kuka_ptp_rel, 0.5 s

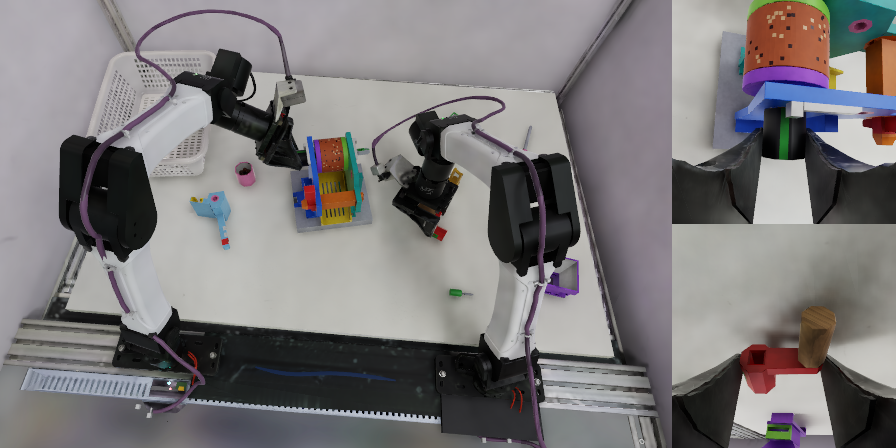R joints 19 118 85 -62 -4 -43, 324 -209 26, -10 3 -99, 88 -47 -10, 64. L joints -13 110 89 -47 54 41, 374 92 153, 6 -84 -53, -92 -25 29, 32. Camera -122 -14 829, 46 2 -89, 7 -100 1

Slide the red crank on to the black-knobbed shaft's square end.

R: PTP_REL {A1 0.00, A2 -0.63, A3 2.05, A4 -2.65, A5 0.03, A6 0.00}
R: GRIP(22.8)
L: PTP_REL {A1 -0.18, A2 -0.01, A3 -0.05, A4 0.28, A5 -0.08, A6 -0.30}
L: GRIP(0.0)
